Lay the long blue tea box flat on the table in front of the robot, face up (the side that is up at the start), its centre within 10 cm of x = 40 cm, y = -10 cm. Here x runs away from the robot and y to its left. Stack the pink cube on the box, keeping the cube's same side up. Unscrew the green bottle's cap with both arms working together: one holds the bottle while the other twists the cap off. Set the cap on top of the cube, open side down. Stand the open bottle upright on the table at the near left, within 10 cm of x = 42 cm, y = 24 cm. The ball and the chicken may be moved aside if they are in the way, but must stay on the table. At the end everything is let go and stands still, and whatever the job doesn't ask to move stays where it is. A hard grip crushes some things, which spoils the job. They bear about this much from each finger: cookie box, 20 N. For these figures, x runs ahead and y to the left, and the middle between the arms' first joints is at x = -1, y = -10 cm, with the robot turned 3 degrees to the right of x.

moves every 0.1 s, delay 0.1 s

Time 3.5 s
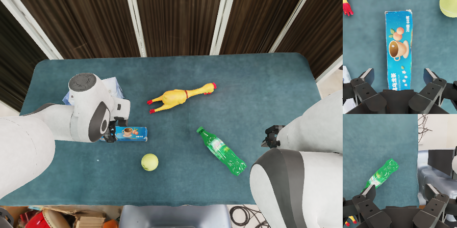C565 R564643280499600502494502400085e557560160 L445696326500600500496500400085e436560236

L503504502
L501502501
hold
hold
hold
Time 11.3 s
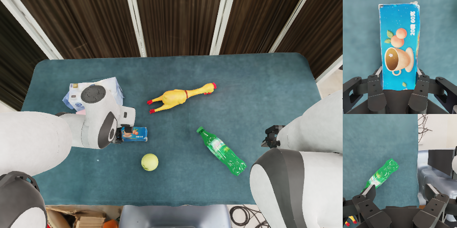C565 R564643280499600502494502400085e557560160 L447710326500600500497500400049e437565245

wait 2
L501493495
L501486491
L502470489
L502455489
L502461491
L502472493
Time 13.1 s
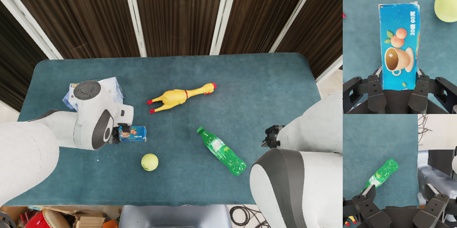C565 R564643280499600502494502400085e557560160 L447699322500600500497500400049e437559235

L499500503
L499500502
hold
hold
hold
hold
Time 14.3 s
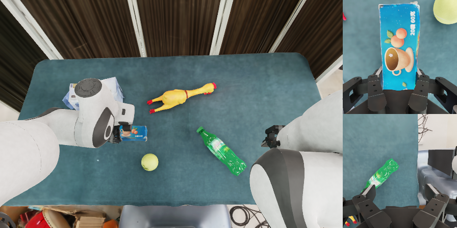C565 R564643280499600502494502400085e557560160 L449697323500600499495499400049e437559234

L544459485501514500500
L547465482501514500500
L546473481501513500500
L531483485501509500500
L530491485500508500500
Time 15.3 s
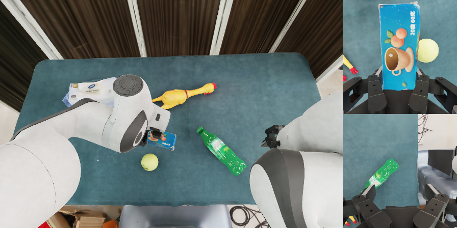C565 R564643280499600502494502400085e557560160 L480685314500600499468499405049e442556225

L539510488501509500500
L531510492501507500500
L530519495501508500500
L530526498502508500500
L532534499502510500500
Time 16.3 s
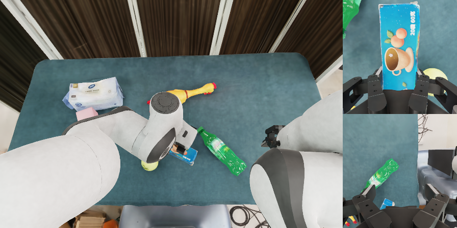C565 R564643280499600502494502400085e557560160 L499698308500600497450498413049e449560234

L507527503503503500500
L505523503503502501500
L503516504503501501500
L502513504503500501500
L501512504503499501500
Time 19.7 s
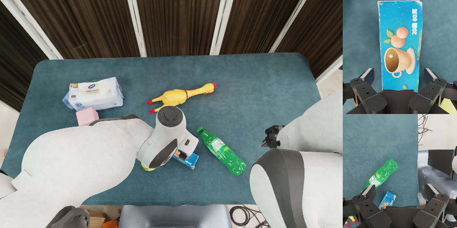C565 R564643280499600502494502400085e557560160 L501712309500600500447500415085e453566243

L493451496500497500500
L488436494499495501500
L478445495498487501500
L469459497498481500500
L463476499498476500500
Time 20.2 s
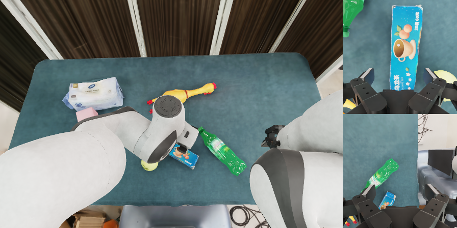C565 R564643280499600502494502400085e557560160 L499698312500600502454502411085e450561236

L461489500497474500500
L461493501497473500500
L464493502497472500500
L465492502498472500500
L466490503498471499500
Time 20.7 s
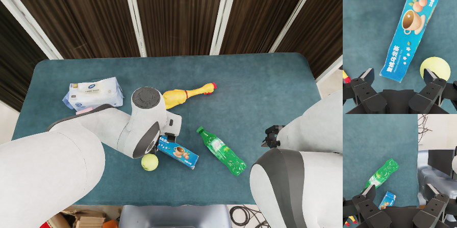C565 R564643280499600502494502400085e557560160 L485696316500600502484502401085e446559233

L466489502498471499500
L466489503498472499500
L467489503498472499500
L467490502498472499500
L468490502498471499500
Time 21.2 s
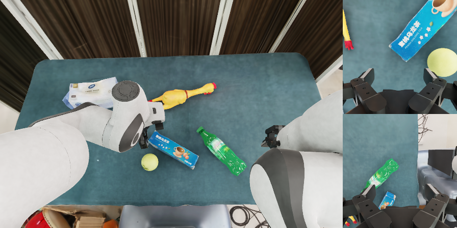C565 R564643280499600502494502400085e557560160 L472695321499600502519502402085e443559234

L468490503497471499500
L469489504497471499500
L469489505498472498500
L470489507498472498500
L470489507498472498500
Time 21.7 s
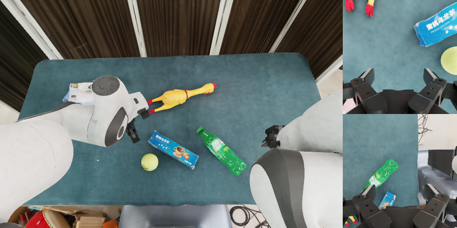C565 R564643280499600502494502400085e557560160 L458695325499600502552502415085e440559234

L471489508498472498500
L472490508497471498500
L472491509497471498500
L472492510497472498500
L472494511497472498500
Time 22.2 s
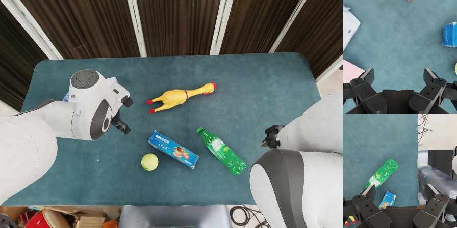C565 R564643280499600502494502400085e557560160 L445692329498600502578503438085e438559235

L472496511497472498500
L473497512498471498500
L473497512498471498500
L473497512498472497500
L473496513497472497500
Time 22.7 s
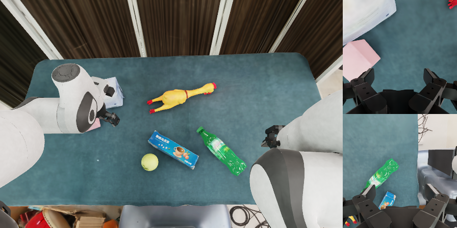C565 R564643280499600502494502400085e557560160 L432691333498600502595503469085e436560237

L472496513497472497500
L472496514497471497500
L474496514498472497500
L477497513498474497500
L484497510498480497500
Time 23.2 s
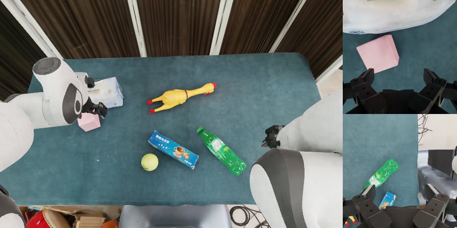C565 R564643280499600502494502400085e557560160 L418691339498600502600502506085e434562240

L488497508497483497500
L491497507497485497500
L492497506498486497500
L494497506498488497500
L498497503498491497500
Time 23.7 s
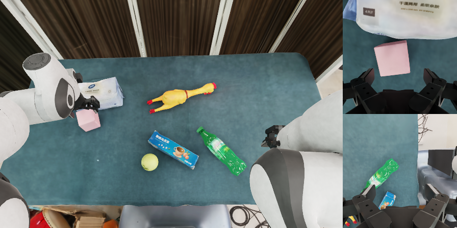C565 R564643280499600502494502400085e557560160 L412690341497600502597502523085e433563243

L499497503498492497500
L499497503498492497500
L497497503498492496500
L496497503498491496500
L498497502498493496500
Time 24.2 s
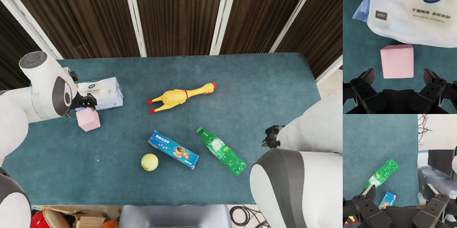C565 R564643280499600502494502400085e557560160 L409690342497600502595502532085e432564244

L501497501498495497500
L504497500498497497500
L506497500498498497500
L506497499498499497500
L506497499498499497500
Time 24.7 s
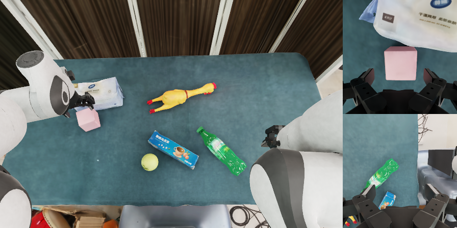C565 R564643280499600502494502400085e557560160 L408690343498600501594502535085e432564245

L506497500498499497500
L504498500
L503499501
L502500500
hold
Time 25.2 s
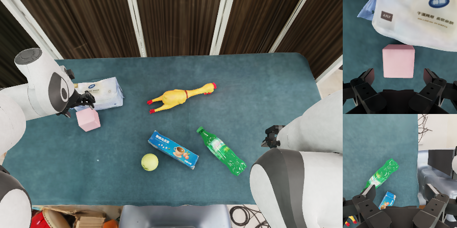C565 R564643280499600502494502400085e557560160 L409689343500600500593500537085e432564245

hold
hold
hold
hold
L498507503
L496514505
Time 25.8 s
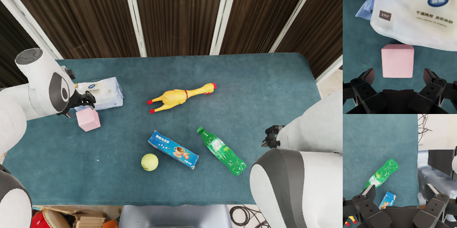C565 R564643280499600502494502400085e557560160 L409690343500600499593500536085e432565245

L496524507
L496531508
L497526508
L498525507
L498521507
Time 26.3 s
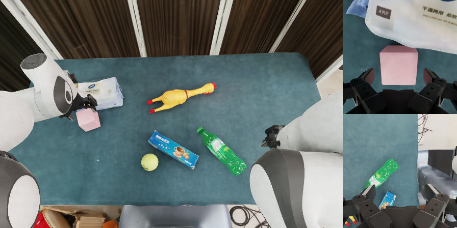C565 R564643280499600502494502400085e557560160 L409698343501600498593500536085e432568250

L498518506
L498515506
L499513504
L499511503
L500510502
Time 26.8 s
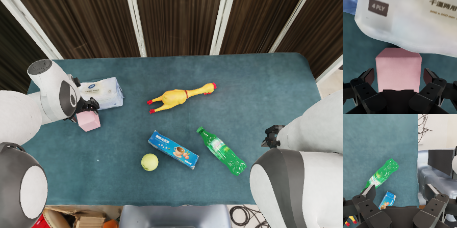C565 R564643280499600502494502400085e557560160 L408704343501600498593500536085e432571253

L500509501
L500509499
L499507499
L499505500
L499503500
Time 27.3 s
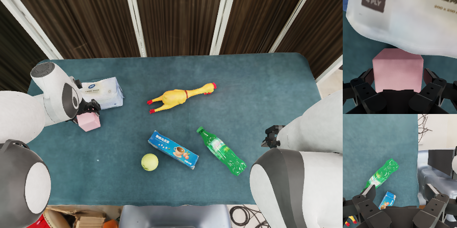C565 R564643280499600502494502400085e557560160 L409707343501600497593500536085e432572255

hold
hold
hold
hold
hold
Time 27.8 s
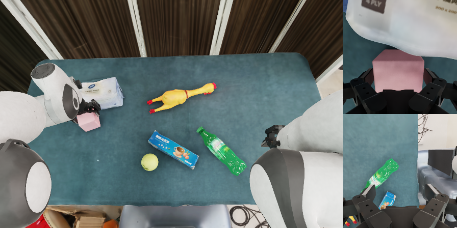C565 R564643280499600502494502400085e557560160 L408708344500600499593500536085e432572255

L500499498
L501498499
L501497499500500500460
L501497499500500500460
L501497499500500500460
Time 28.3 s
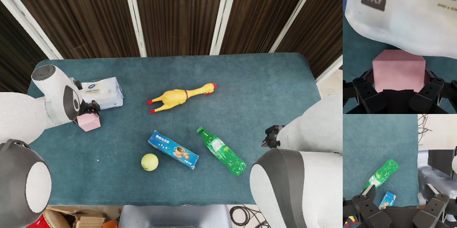C565 R564643280499600502494502400085e557560160 L408708343500600500593500536076e432572255

L501497499500500500460
L501498499500500500460
L501499499500500500460
L501492494500500500460
L501485489500500500460
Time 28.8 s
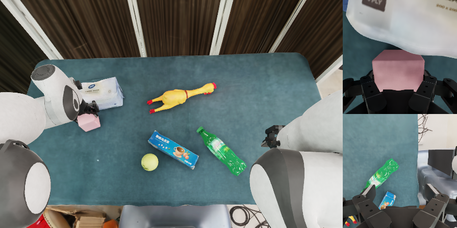C565 R564643280499600502494502400085e557560160 L408707343500600500593500536065e432572254

L501469488
L501455488
L500445490
L498441491
L497457492
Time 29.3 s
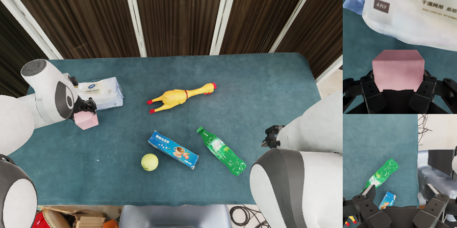C565 R564643280499600502494502400085e557560160 L410696342502600502593498535065e432566247

L496476492498499502490
L496492492497499503490
L496502493497499503490
L496504495497498503490
L496502497497498503490
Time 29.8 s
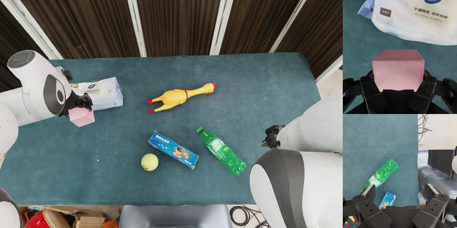C565 R564643280499600502494502400085e557560160 L410687340502600502594497534065e431562241

L496501499498498503490
L497500500
L498500502
L499500502
L499500502
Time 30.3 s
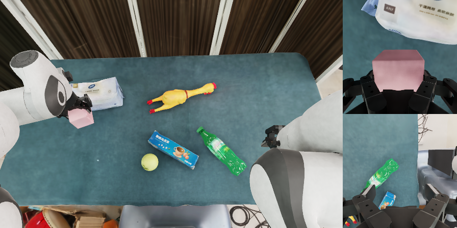C565 R564643280499600502494502400085e557560160 L409687339500600500593500536065e432562241

L499500503
L499500503
L500501502
L500501502
hold
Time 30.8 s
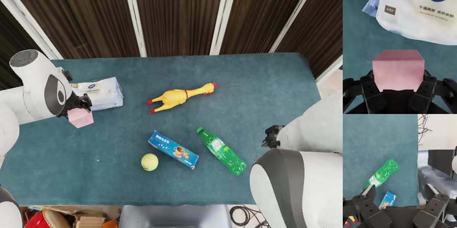C565 R564643280499600502494502400085e557560160 L409687339500600500593500536065e432562241

hold
hold
hold
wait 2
L510495496500498499490
L519491493500496499490
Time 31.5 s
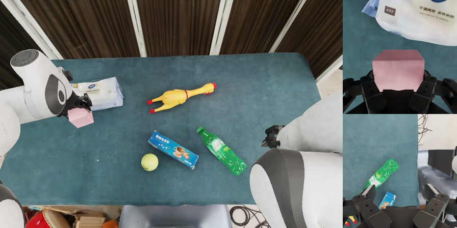C565 R564643280499600502494502400085e557560160 L409687340500600500593500536065e432562241

L532487488500494499490
L541483483500492499490
L546481478500491499490
L548483474500491499490
L548485472501491499490
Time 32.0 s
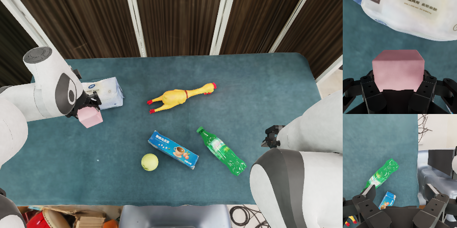C565 R564643280499600502494502400085e557560160 L421684338500600499590501544065e435561238

L547487471501490499490
L535490475501493499490
L535492476501493499490
L536494476501492499490
L541495475501491499490
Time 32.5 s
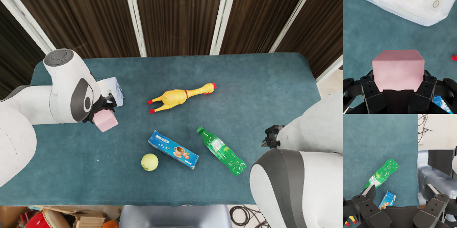C565 R564643280499600502494502400085e557560160 L436682333500600498585501553065e437558232

L534495478501493499490
L536496478501493499490
L537497477501492499490
L541498476501491499490
L533497479502493500490
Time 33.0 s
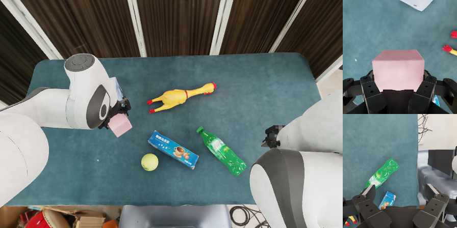C565 R564643280499600502494502400085e557560160 L452681327501600497578501563065e439557228

L534497479502493500490
L536498479502493499490
L540498478502492499490
L533498482503493499490
L534499482503493499490
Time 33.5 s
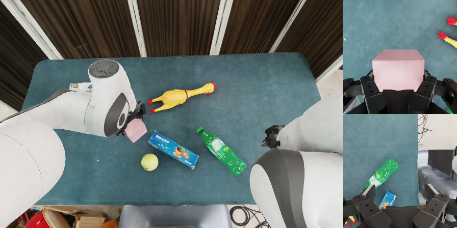C565 R564643280499600502494502400085e557560160 L467682321500600496572503570065e442556226

L536500481503492499490
L540501480503491499490
L532500483503493499490
L534502483503493499490
L535503484502492499490
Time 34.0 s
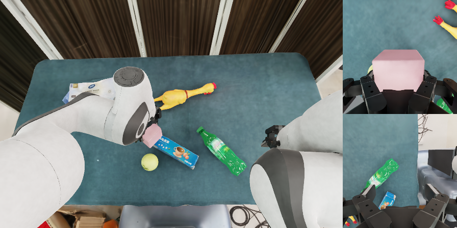C565 R564643280499600502494502400085e557560160 L480682317500600496565502576065e444556225

L540505483502491499490
L532505486502493499490
L534510488502493498490
L533513491502493498490
L533514492502493498490
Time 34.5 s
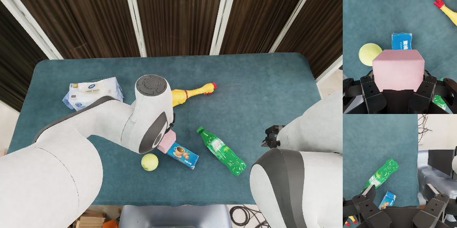C565 R564643280499600502494502400085e557560160 L492683312501600497558502581065e447556225

L527512494502495498490
L519515496502496499490
L512516499502497499490
L507518500
L505515501
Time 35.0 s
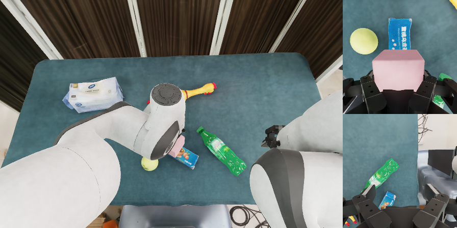C565 R564643280499600502494502400085e557560160 L500688309501600497553502585065e450558227

L504514500
L503512500
L503511499
L502511499
L502511498
